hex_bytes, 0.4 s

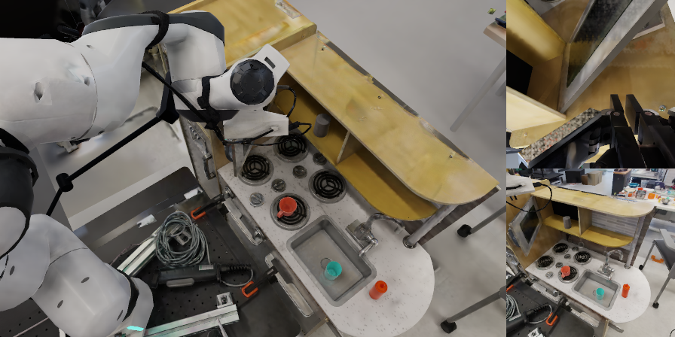R -13 683 615, -4 78 63, -100 1 -8, 12. Camera 1152, 0 86 50, 100 0 0

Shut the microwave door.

9FA6E0A0785484E859DF5
